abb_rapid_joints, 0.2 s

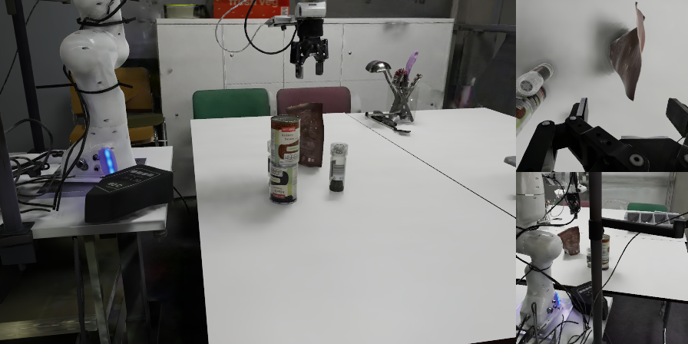R joints -12 6 16 -114 -2 123 59, 585 35 285, 3 0 -100, 81 59 2, 87. Camera 246 -1190 465, 14 92 -36, 99 -15 -1
MoveAbsJ [-11.8,6.5,15.7,-114.2,-1.6,122.6,59.3], vmax, fine, tool0;
g_MoveTo 87.4;

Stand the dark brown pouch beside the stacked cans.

MoveAbsJ [-8.6,13.6,16.4,-107.9,-3.6,121.2,69.6], vmax, fine, tool0;
g_MoveTo 87.6;
